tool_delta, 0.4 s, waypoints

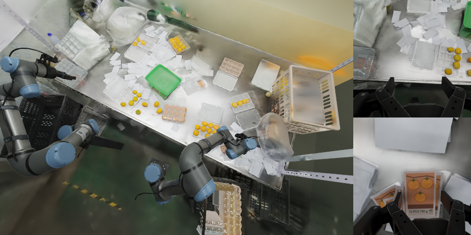R 477 1204 95, -1 100 0, 97 1 -23, 74. L -738 825 553, 20 90 40, 92 -3 -40, 87. Camera 1223, 0 96 29, 100 0 0

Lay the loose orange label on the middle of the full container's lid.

R500499506500500500500
